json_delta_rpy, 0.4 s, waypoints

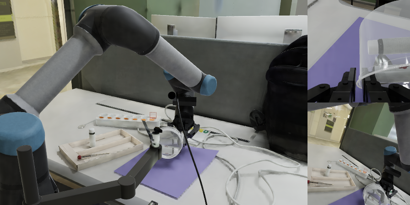R 536 -161 68, -79 -37 -50, -43 90 0, 8. Camera -352 -606 566, 79 51 -33, 54 -84 0

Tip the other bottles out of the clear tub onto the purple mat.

{"arm": {"position": {"x": -32.5, "y": -17.0, "z": -0.4}, "rotation": {"roll": -2.4, "pitch": 4.8, "yaw": -0.5}, "grip": 0.00}}
